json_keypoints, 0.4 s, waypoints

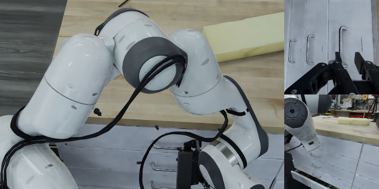R 411 -114 116, 26 75 -61, 56 39 73, 29. Camera -206 -460 1298, 48 39 -79, 63 -78 0
{"arm": {"points": [379.8, -203.9, 189.2, 397.6, -123.4, 98.6, 425.2, -104.2, 134.3]}}

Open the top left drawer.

{"arm": {"points": [385.6, -190.3, 171.0, 404.1, -110.1, 80.5, 431.0, -91.2, 115.4]}}
